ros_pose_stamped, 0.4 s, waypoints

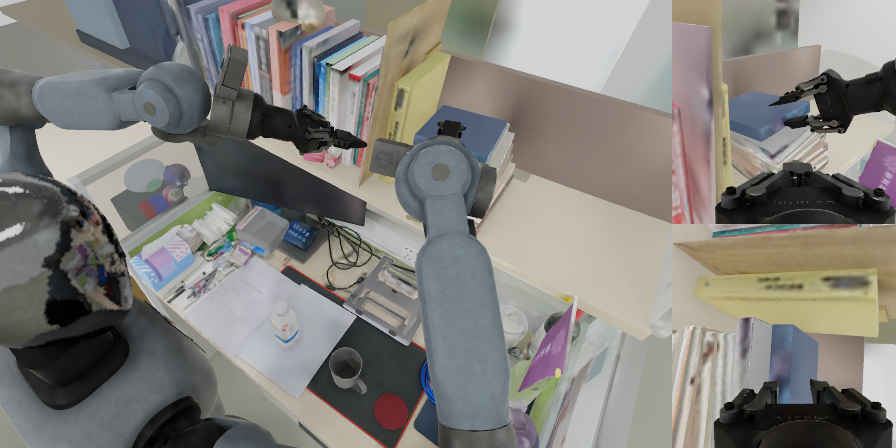R 608 -224 653, 87 27 -41, 39 12 91, 31. L 476 -124 676, 66 -66 -36, -71 -71 1, 0. Camera 27 -409 1055, 54 41 -74, 60 -80 0
right_pose: {position: {x: 0.6077, y: -0.2244, z: 0.6534}, orientation: {x: 0.497, y: 0.675, z: 0.439, w: 0.323}}
right_gripper: {position: 0.0313}
left_pose: {position: {x: 0.4765, y: -0.1242, z: 0.6759}, orientation: {x: 0.763, y: -0.314, z: 0.521, w: 0.221}}
left_gripper: {position: 0.0000}

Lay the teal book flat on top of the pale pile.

right_pose: {position: {x: 0.5601, y: -0.2432, z: 0.6561}, orientation: {x: 0.502, y: 0.677, z: 0.433, w: 0.319}}
right_gripper: {position: 0.0317}
left_pose: {position: {x: 0.4765, y: -0.1238, z: 0.6766}, orientation: {x: 0.762, y: -0.314, z: 0.522, w: 0.219}}
